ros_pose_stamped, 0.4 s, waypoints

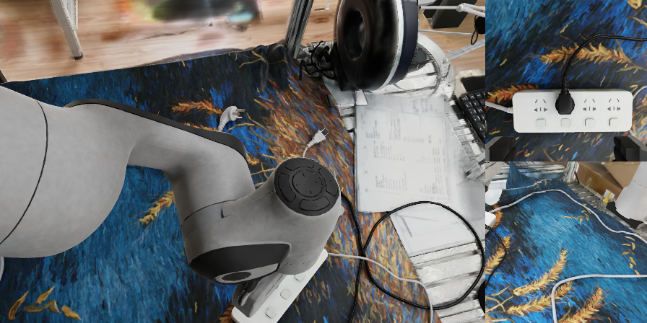R 631 -142 138, 5 -7 -100, 81 59 0, 78. Camera 481 -280 820, 17 43 -88, 97 -23 8
pose: {position: {x: 0.6308, y: -0.1420, z: 0.1383}, orientation: {x: 0.455, y: 0.890, z: -0.020, w: 0.037}}
gripper: {position: 0.0776}

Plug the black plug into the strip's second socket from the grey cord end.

pose: {position: {x: 0.6270, y: -0.1381, z: 0.1407}, orientation: {x: 0.453, y: 0.891, z: -0.009, w: 0.021}}
gripper: {position: 0.0780}
